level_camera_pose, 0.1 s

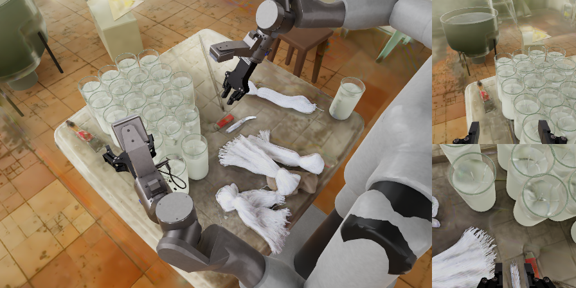R 36 652 619, -43 87 -25, -51 0 86, 24. L -199 539 375, -50 28 82, 86 3 51, 70. Camera 857, 0 82 57, 100 0 0
R509663405457587475449500586024 L450635344450528582586503551070

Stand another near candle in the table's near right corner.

R495662402457586475449500586026
